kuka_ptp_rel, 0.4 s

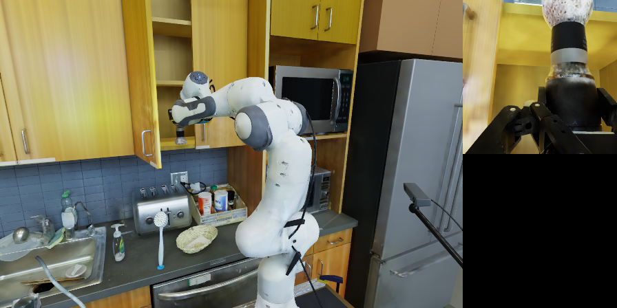R joints -5 -11 14 -108 -10 155 13, 681 110 777, 84 3 -54, -5 100 -2, 56. Camera -545 410 899, 88 -42 -23, -43 -90 0

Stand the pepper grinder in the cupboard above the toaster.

PTP_REL {A1 0.75, A2 9.38, A3 0.28, A4 11.04, A5 -3.49, A6 -2.47, A7 1.35}
GRIP(15.1)
